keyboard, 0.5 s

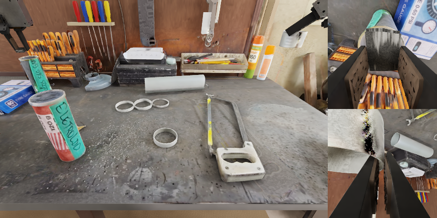R 428 49 580, -43 70 56, -79 1 -62, 4. L -566 115 656, -5 97 22, -97 0 -24, 29. Base. Head 0 32. Camera 342, 0 53 85, 100 0 0

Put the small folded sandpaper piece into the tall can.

R> x4 L> a1 r1 s1 x10
